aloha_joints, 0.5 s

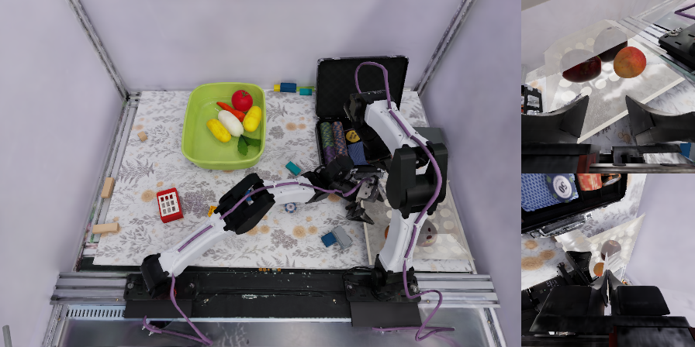R joints 9 113 95 -82 34 14, 314 -343 143, -5 -57 -82, -2 -82 57, 2. L joints -60 159 122 15 54 27, 231 -326 30, -42 -88 -22, -87 46 -17, 78. Camera -182 6 950, 51 2 -86, 1 -100 -2
[-1.039, 2.775, 2.129, 0.266, 0.950, 0.473, 0.86, 0.151, 1.978, 1.665, -1.434, 0.592, 0.246, 0.02]

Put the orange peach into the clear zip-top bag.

[-1.036, 2.733, 2.104, 0.265, 0.945, 0.475, 0.88, 0.151, 1.978, 1.665, -1.434, 0.592, 0.246, 0.00]
